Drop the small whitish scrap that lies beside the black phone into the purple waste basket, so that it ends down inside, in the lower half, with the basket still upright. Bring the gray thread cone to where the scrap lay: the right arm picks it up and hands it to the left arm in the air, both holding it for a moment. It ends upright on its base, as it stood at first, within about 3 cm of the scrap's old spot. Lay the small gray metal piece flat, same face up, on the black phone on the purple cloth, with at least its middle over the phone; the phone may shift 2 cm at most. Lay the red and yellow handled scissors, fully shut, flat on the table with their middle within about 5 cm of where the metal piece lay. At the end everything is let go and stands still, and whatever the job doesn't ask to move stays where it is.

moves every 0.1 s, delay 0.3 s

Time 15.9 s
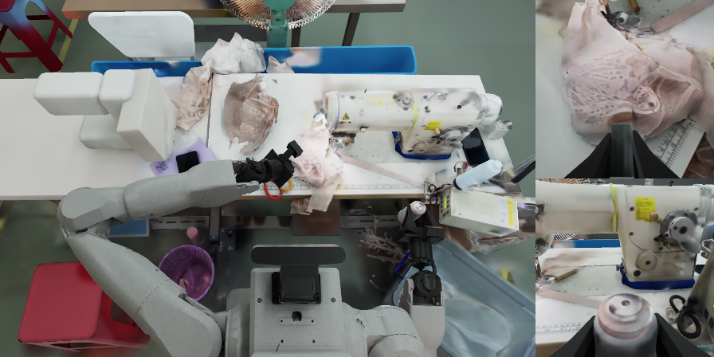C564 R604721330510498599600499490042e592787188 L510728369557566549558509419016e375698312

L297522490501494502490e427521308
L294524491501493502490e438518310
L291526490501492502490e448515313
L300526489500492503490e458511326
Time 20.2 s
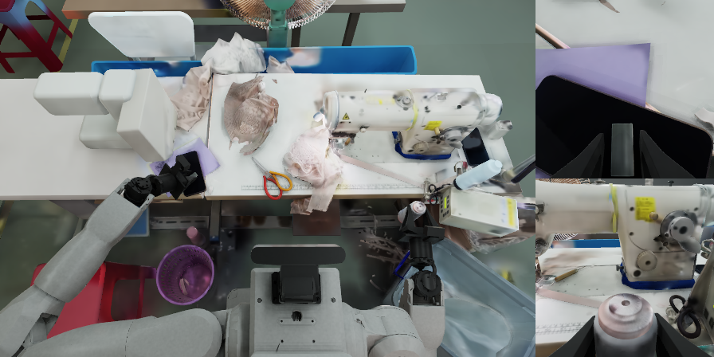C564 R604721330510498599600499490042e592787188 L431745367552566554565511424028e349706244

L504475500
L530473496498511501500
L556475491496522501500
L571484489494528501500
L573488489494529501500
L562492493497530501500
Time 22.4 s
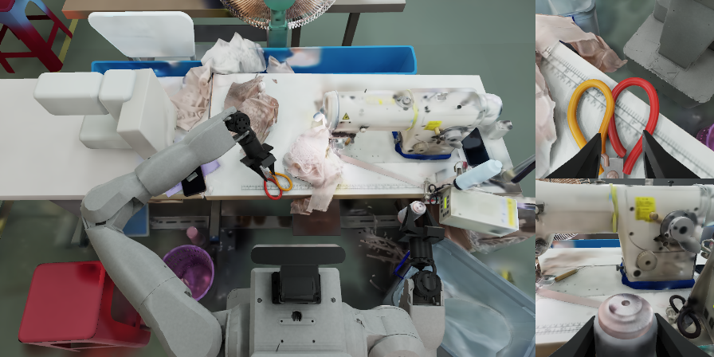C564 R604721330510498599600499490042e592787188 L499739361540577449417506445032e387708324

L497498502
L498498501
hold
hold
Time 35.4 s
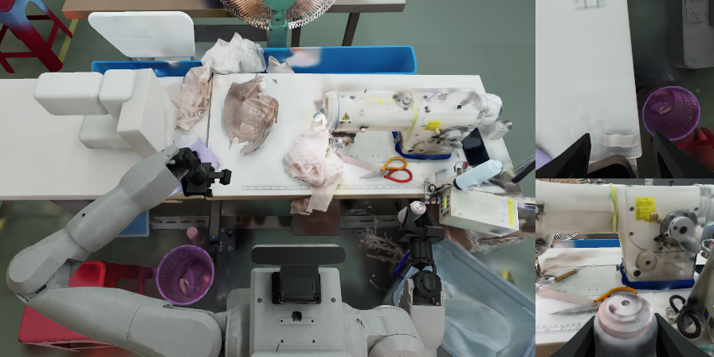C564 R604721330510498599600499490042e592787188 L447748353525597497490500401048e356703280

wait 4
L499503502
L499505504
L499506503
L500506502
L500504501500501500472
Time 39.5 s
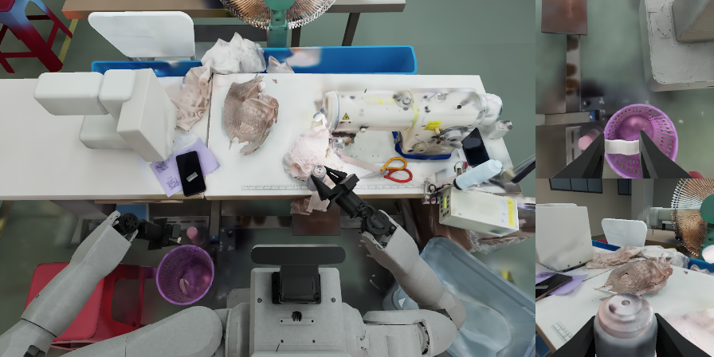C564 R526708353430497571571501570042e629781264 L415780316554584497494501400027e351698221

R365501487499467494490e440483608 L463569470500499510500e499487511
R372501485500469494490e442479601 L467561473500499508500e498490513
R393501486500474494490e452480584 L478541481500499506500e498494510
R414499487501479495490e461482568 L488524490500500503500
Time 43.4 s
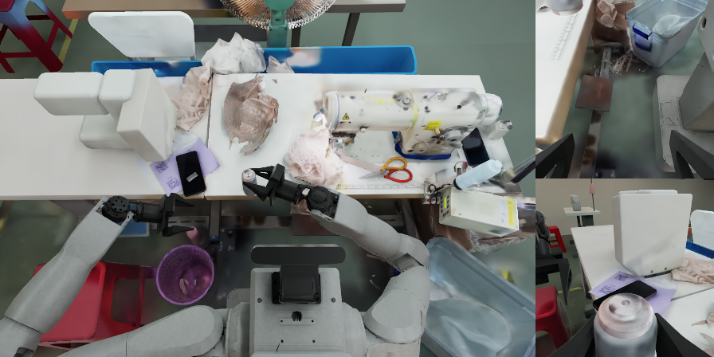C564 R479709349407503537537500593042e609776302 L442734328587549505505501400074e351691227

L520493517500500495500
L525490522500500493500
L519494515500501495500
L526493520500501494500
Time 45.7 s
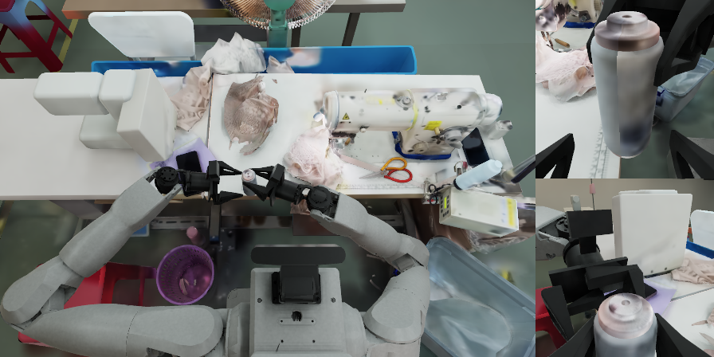C564 R479709349407503537537500593042e609776302 L478723348596529505505500400071e352712265

L506500500500500500466
L504501500500500500467
L502500500500500500481
L502500500500500500487
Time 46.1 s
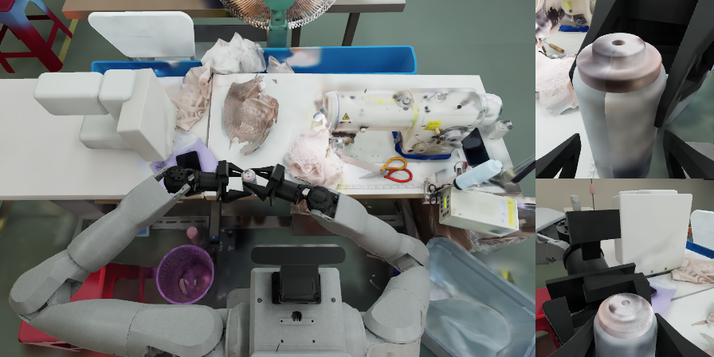C564 R479709349407503537537500593042e609776302 L482723348596529505505500400050e353714269

L502500500500500500487
L502500500500500500487
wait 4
R500500500500500500526
R500500500501500500526
R500500500500500500520
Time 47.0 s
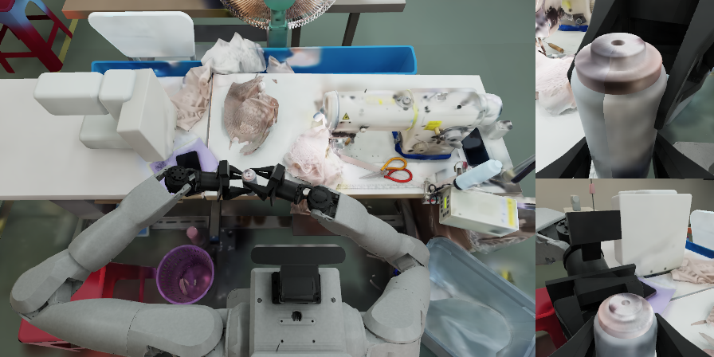C564 R479709349407503537537500593042e609776302 L482723348596529505505499400045e353715269

hold
hold
hold
hold
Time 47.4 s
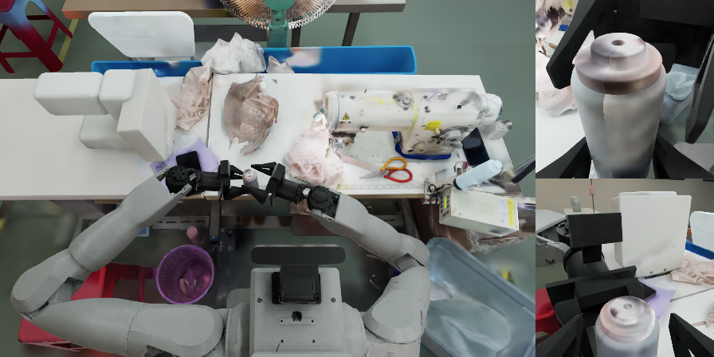C564 R479709349407503537537500593066e610776301 L483723348596529505505500400045e353714269

R511500495 L485500500
R523500491 L471500500
R536501488501500501500 L460506506500492500490
R543503488e553483467 L454511514500485500490
R543504489500501502500e553481462 L456517514500481501490
R543502490501501503500e550482458 L459519515500479501490
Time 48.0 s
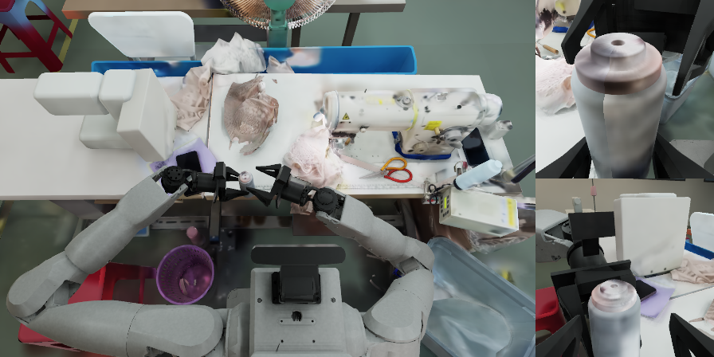C564 R486707346407501536536500593066e617774297 L476722348596528506506500400045e352711263

R536502492 L461519514499479500490
R525506494500500501500 L463520512499481500490
R511505496 L476520507500488500490
R503503498 L490519502500495500490
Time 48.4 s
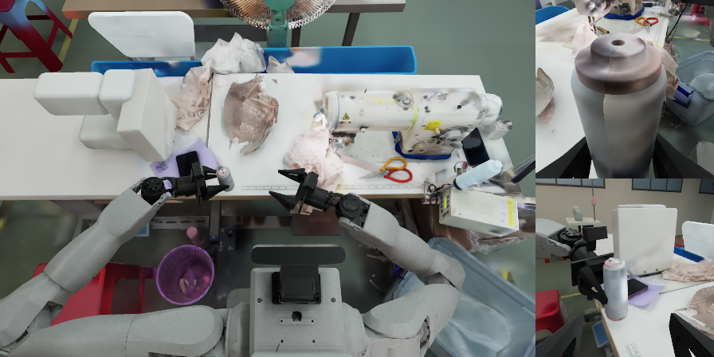C564 R503707343408497538538499593066e632769285 L459729355590528533534501406045e349704249

L498515499
L501511500
L501507500
L501506501
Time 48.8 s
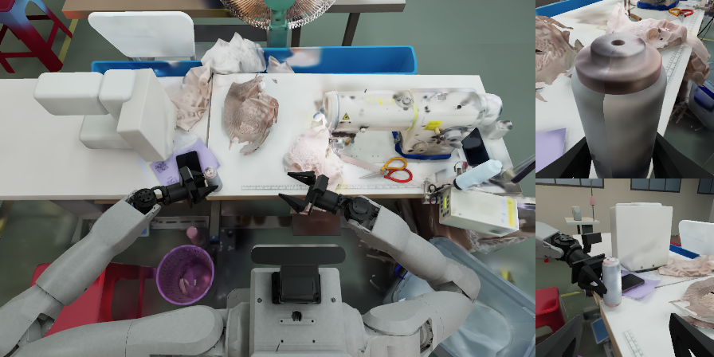C564 R506708342407497537538499593066e638767279 L452736357586529543545500411045e349701242

L500506501
L500506501
L500505500
L500504501
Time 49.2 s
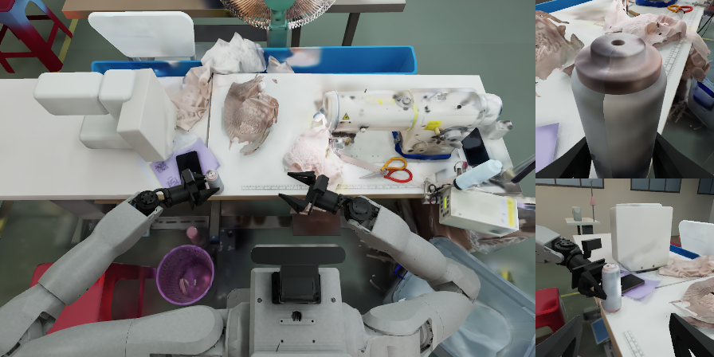C564 R505708342407496537537499593066e638767279 L452739357586528543545500410045e349701243

L500503501
L500503500
L500503500
L500503500
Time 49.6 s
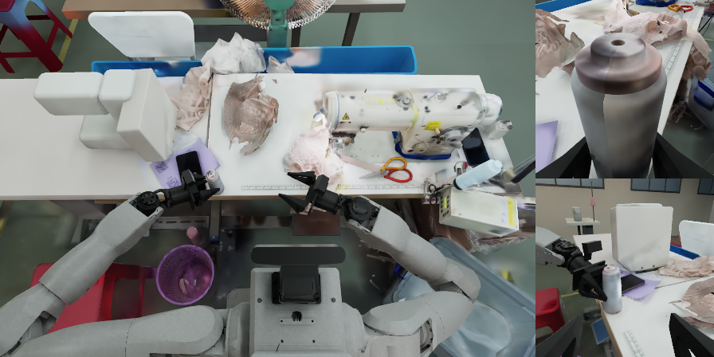C564 R505708342407496537537499593066e638767279 L452739357586528543545500410045e349702243

L500503500
L500502500
L500502500
L500502500
L500502500
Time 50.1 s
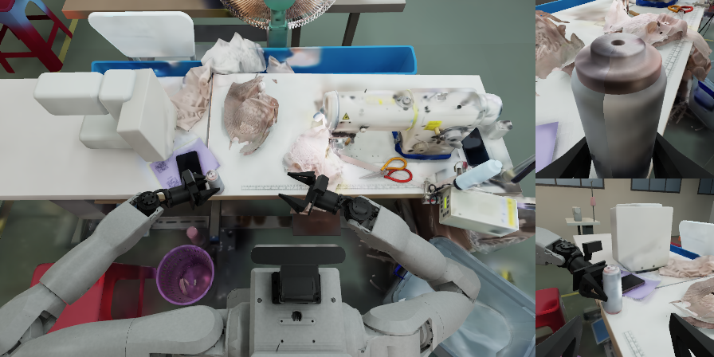C564 R505708342407496537537499593066e638767279 L453739357586527543544501410045e349702243

L500502500
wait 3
L497501499
L495500499
L493501499
L493501499
L495501500
L496501500
L496501500
L496501500
L496501500
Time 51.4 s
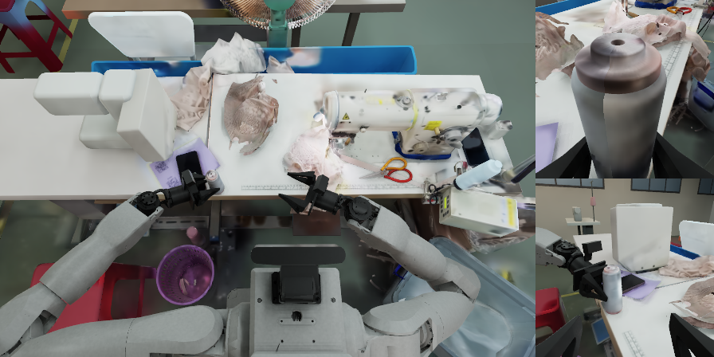C564 R505708342407496537537499593066e638767279 L452739357587527543544501410045e349702243

L496501500
L498501500
hold
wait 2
L500501500500500500527
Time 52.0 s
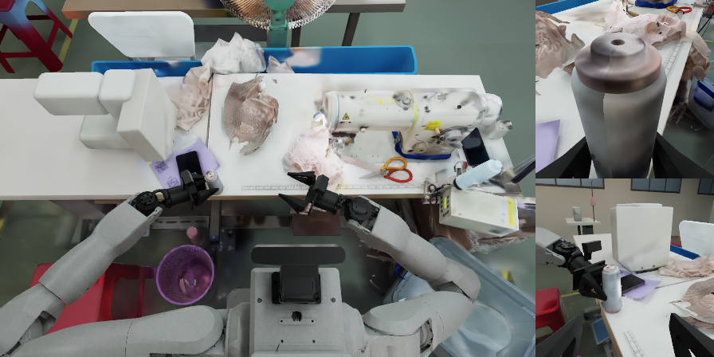C564 R505708342407496537537499593066e638767279 L452739357586527543544501410045e349702243

L500501500500500500527
L500498500500500500520
L503491501
L502492501
L502495500
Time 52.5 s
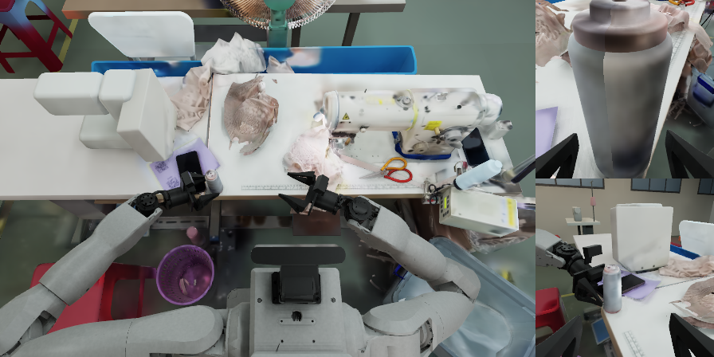C564 R505708342407496537537499593066e638767279 L450743356586530542545499411070e349702243

L501497500
L493494496
L484490492
L473485483
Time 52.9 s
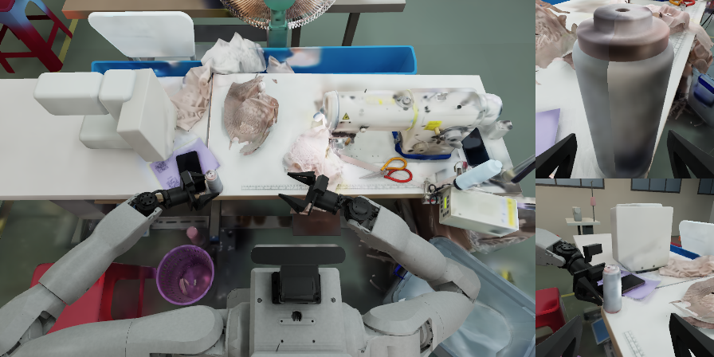C564 R505708342407496537537499593066e638767279 L450742357586529543545500411070e349701241

L467482477
L466481472
L467481471
L475485476
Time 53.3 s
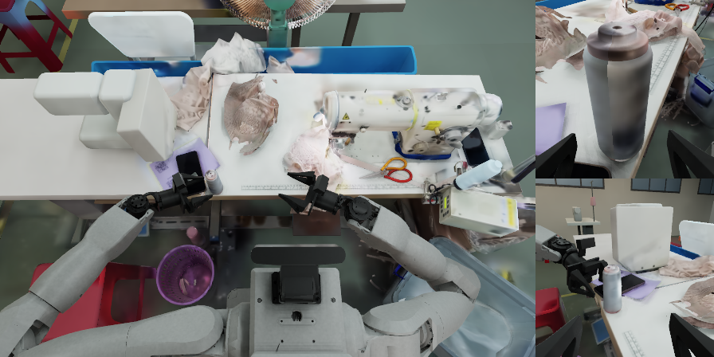C564 R505708342407496537537499593066e638767279 L443736351586528542544500410070e350695233

L481490481
L491495491
L499499496
L502501499e500496502
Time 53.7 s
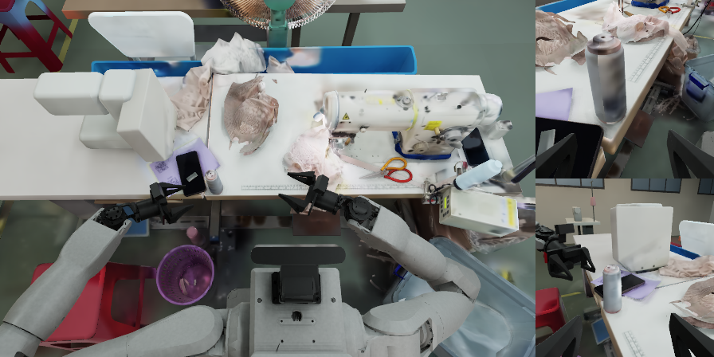C564 R505708342407496537537499593066e638767279 L431729341585529544546501411070e353685219

hold
L501502499
hold
hold
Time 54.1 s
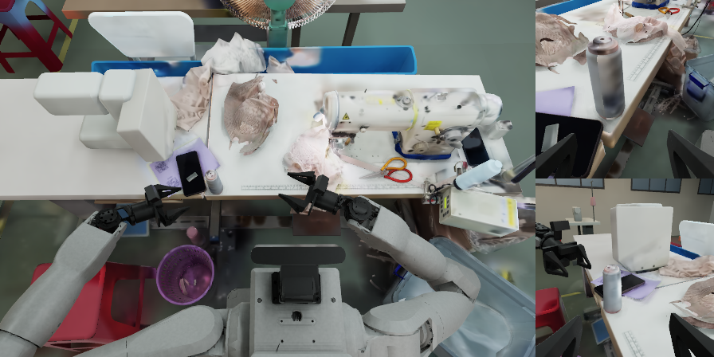C564 R505708342407496537537499593066e638767279 L431729340585529543545501411070e354683216

hold
hold
hold
hold
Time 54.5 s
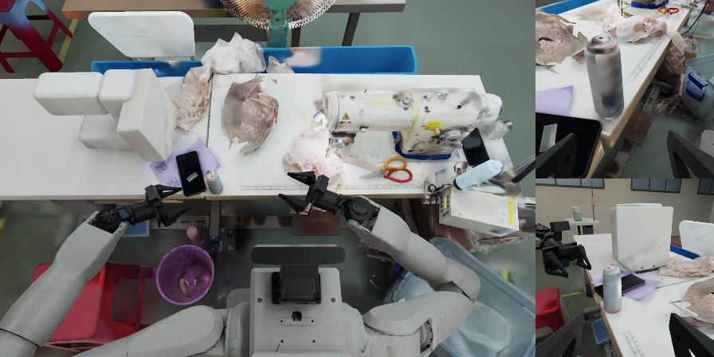C564 R505708342407496537537499593066e638767279 L431729340585529543545501411070e354683216

hold
hold
hold
hold
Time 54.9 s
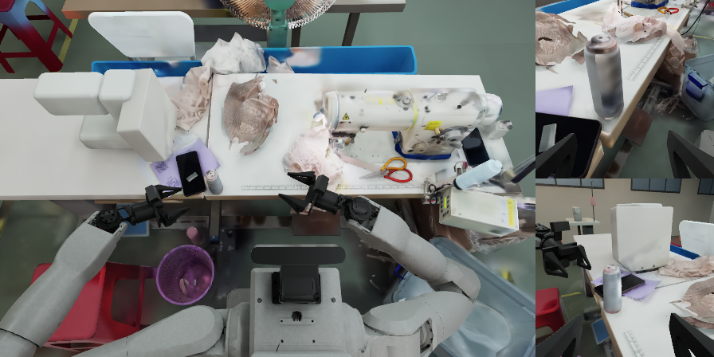C564 R505708342407496537537499593066e638767279 L431729340585529543545500411070e354683216

hold
hold
hold
hold
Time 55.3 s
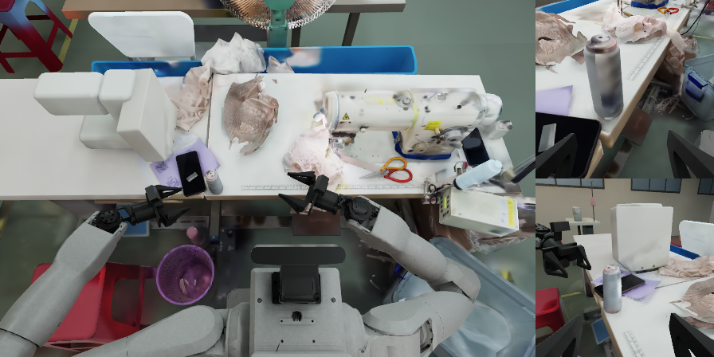C564 R505708342407496537537499593066e638767279 L431729340585529543545500411070e354683216

done
